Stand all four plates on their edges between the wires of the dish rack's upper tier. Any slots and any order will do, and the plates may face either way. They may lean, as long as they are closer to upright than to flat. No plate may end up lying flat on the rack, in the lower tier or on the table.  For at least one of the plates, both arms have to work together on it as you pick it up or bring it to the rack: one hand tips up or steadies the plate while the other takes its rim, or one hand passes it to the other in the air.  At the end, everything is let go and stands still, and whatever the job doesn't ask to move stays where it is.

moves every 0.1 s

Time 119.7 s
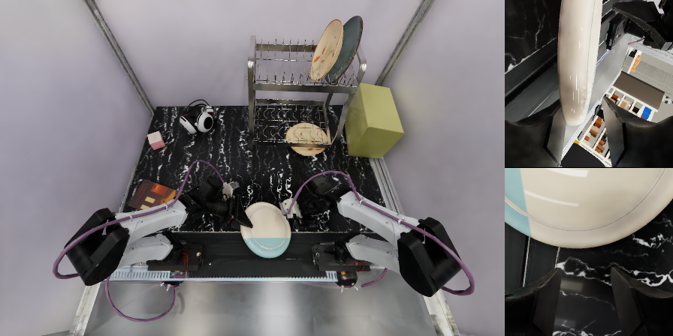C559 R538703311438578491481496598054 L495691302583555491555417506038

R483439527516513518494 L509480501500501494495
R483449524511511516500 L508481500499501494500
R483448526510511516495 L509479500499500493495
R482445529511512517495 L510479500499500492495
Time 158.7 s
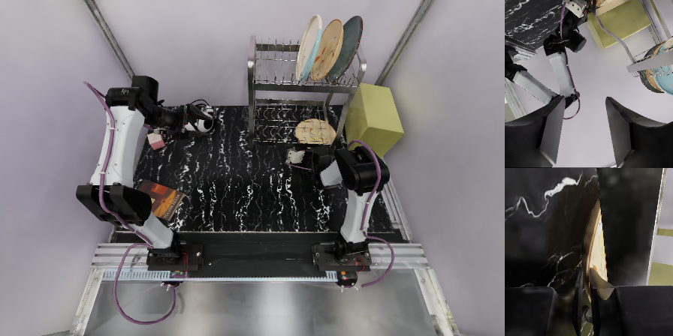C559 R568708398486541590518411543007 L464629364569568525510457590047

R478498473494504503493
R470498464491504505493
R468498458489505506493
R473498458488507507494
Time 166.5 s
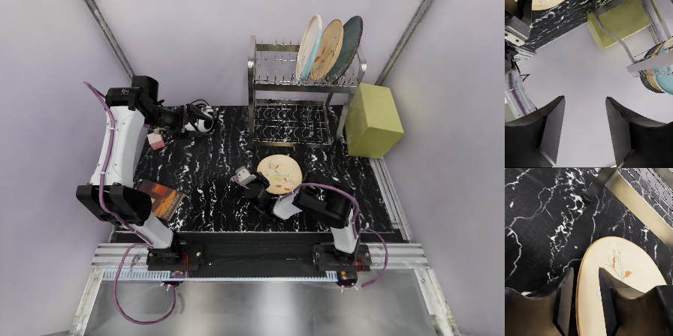C559 R502700361481524595579446529029 L464629364569568525510457590047

R507521504
R508526504
R507523504
R505518504
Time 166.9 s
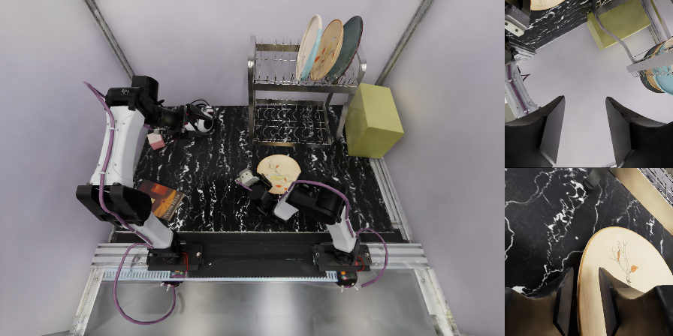C559 R505706362481524595579446529029 L464629364569568525510457590047

R503513503
R502510502
R502508502501499500471
R501507501500499500471
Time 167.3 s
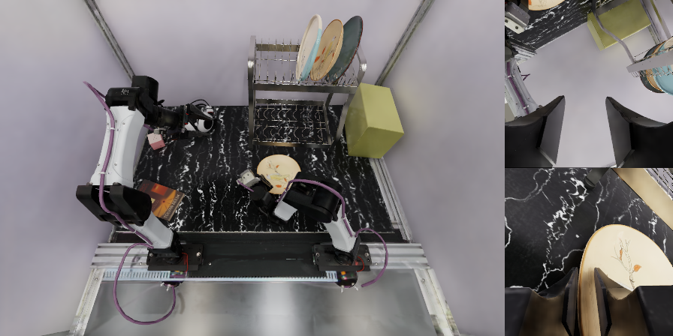C559 R506707363481522596579446528016 L464629364569568525510457590047

R501507501500499499481
R500512499498499500487
R500512499498499500487
R500512499498499501487
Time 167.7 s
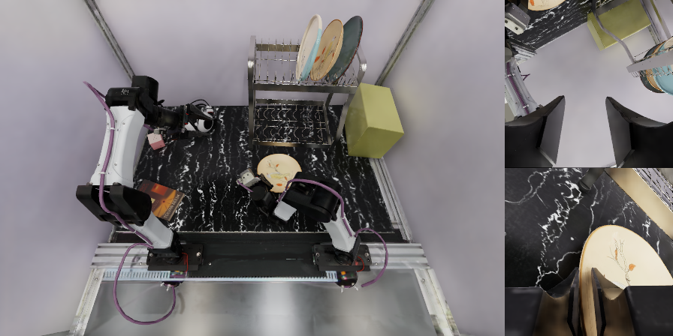C559 R506706363482521596579444527013 L464629364569568525510457590047

R496506497497499501490
R492501496497499501490
R495488497497499501490
R498475498496499501490
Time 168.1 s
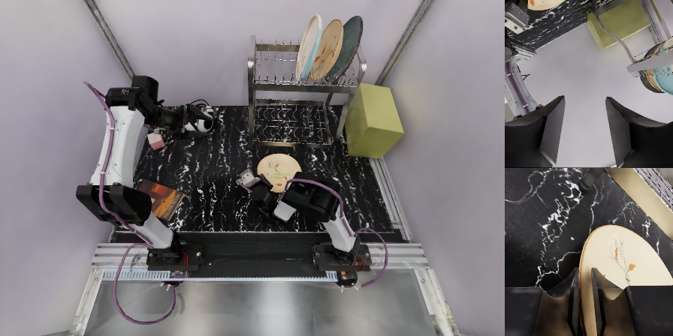C559 R506706363482521596578443527013 L464629364569568525510457590047

R507459503496500502490
R513445505497499505490
R518435507497499510490
R521430508496500513492
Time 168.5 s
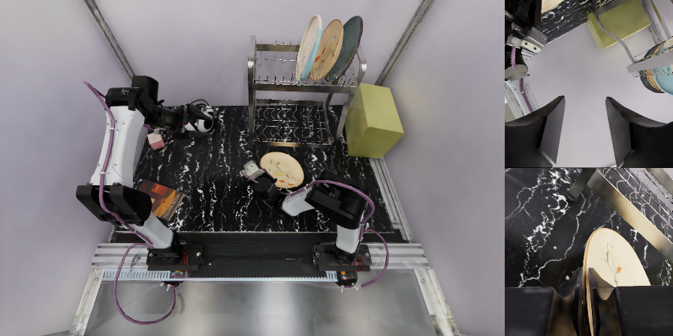C559 R510694365480525595581450531007 L464629364569568525510457590047

R519426507495500518493
R517421505495500521494
R512413503499501522494
R504426503503501516494
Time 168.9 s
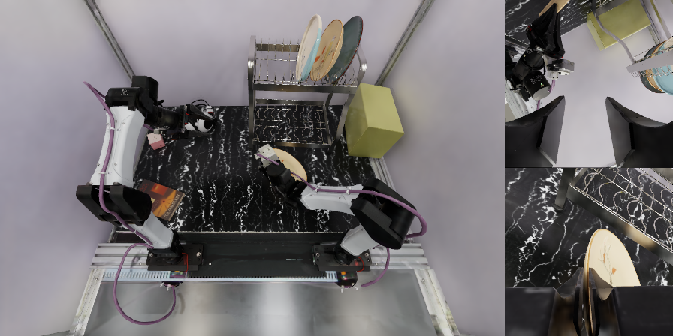C559 R517680365476532592589468534007 L464629364569568525510457590047

R500416503507502517494
R499408502510503516494
R500417503511503513494
R500423504513503512494
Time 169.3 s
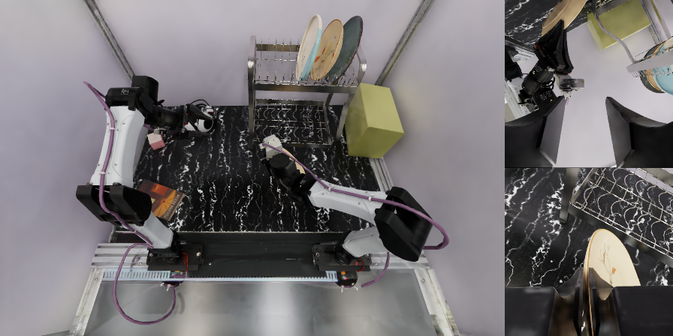C559 R516669364474531591591478534007 L464629364569568525510457590047

R501414503515504513494
R502427503513504510494
R503412502514504512494
R504416504515504512494
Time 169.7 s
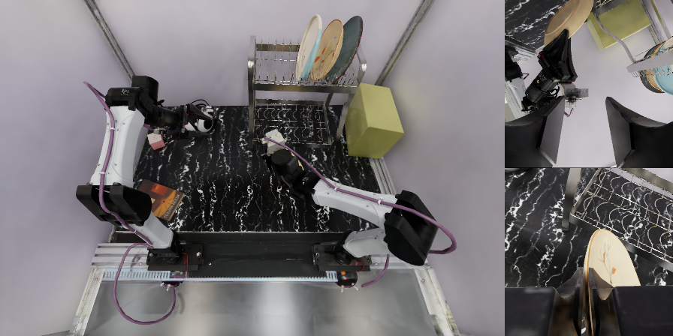C559 R516663364473530592593482533007 L464629364569568525510457590047

R505424503515504510494
R506418502516505511494
R506427501514505509494
R506422501515505511494
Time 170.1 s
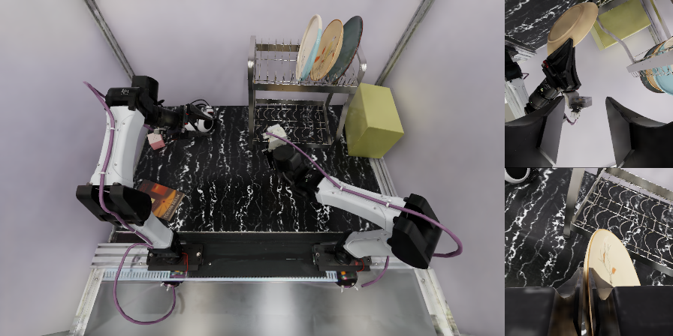C559 R515657364473528592593484532007 L464629364569568525510457590047

R506425501515505511494
R508423500516505511494
R507428501515505510494
R507432501515505509494
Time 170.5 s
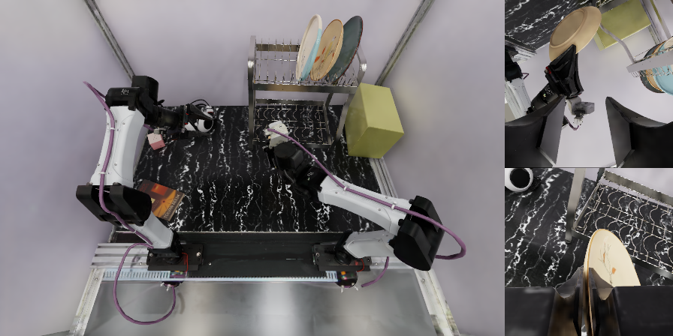C559 R515653364473527592594486532007 L464629364569568525510457590047

R507435501515505509494
R508437500515505508494
R508438500514505508494
R507438500515505508494
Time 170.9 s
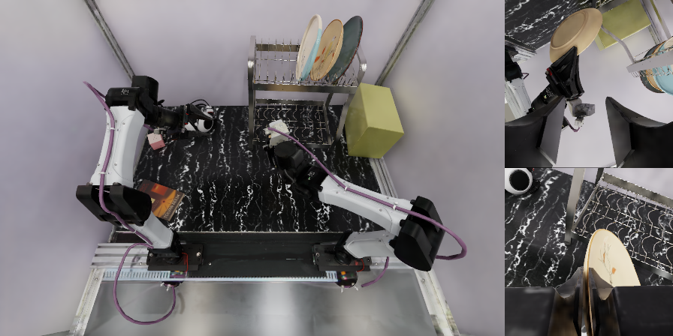C559 R516651364473525593594486531007 L464629364569568525510457590047

R506441500514504508494
R506454501511503506494
R504474502507502503494
R501494503
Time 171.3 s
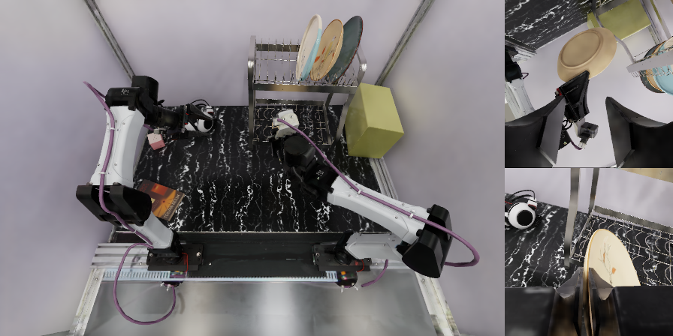C559 R517635364475511596596491526007 L464629364569568525510457590047

R498507502
R497511502498499498494
R496511501
R496511501
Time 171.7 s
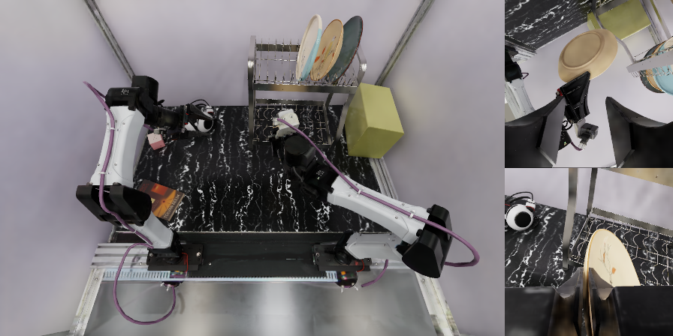C559 R518635364476511597596490525007 L464629364569568525510457590047

R496510501
R497509501
R498506500
R499504499
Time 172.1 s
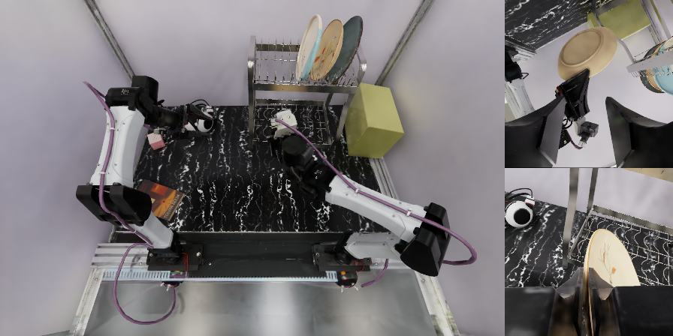C559 R517636365476512596596489525007 L464629364569568525510457590047

R499503499
R500503499
R500503499
R500503500
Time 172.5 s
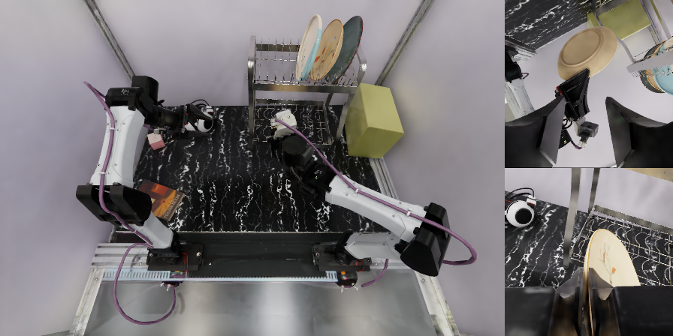C559 R517637365475512596596489526007 L464629364569568525510457590047

R501503500
R501502500
hold
hold
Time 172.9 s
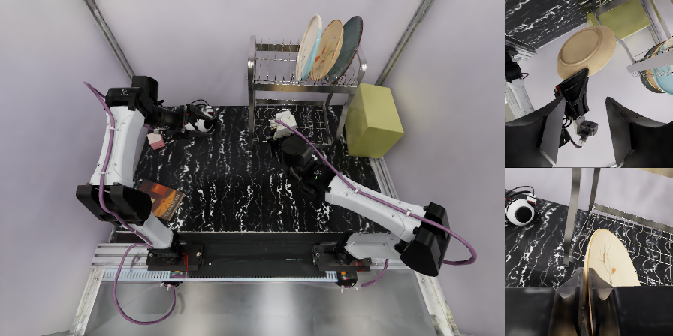C559 R517637365475513596596489526007 L464629364569568525510457590047

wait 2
R501493499501500501494
R502487498501500502494
R504470496502500505494
R506452494504501508494
R509430492505501512494
